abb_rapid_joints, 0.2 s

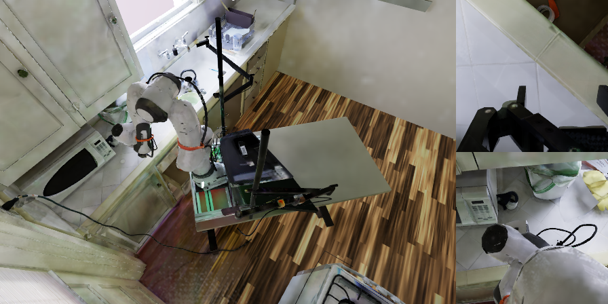R joints -36 4 2 -153 -41 154 8, 324 -246 64, -14 -26 -95, 6 96 -27, 78. Camera -42 619 1294, -10 -52 -85, -98 19 0
MoveAbsJ [-35.7,4.4,2.4,-152.8,-40.5,154.1,8.3], vmax, fine, tool0;
g_MoveTo 78.1;

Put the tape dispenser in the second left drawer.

MoveAbsJ [-38.5,9.2,2.9,-148.5,-32.1,160.7,-0.7], vmax, fine, tool0;
g_MoveTo 77.8;
